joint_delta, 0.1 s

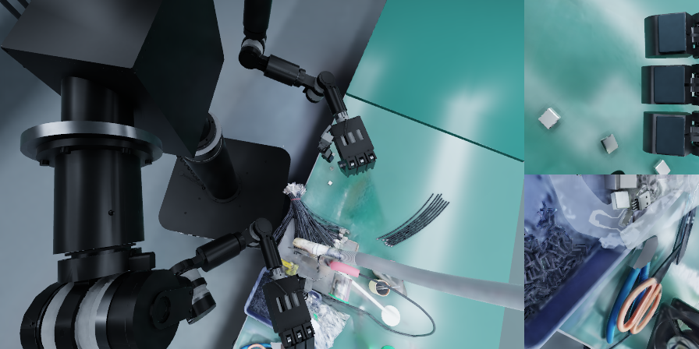R joints 102 -80 -121 -46 99 -106 -82, 373 -486 47, -15 -31 -94, 17 93 -34, 111, tips -113 -44 143, -156 -167 132, -131 -190 131, -105 -209 123. L joints -85 -93 -109 80 -81 -57 -67, 463 57 68, 0 12 -99, 92 -38 -5, 23, tips -112 69 128, -96 96 125, -73 116 125, -50 133 117. Torso joints 42. Base. Camera 255 -320 920, -6 31 -95, 98 19 0

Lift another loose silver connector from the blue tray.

R500497499502499498500499t500500500i500500500r500500500 L500500500500500500500499t500500500i500500500m500500500r500500500 B500500500
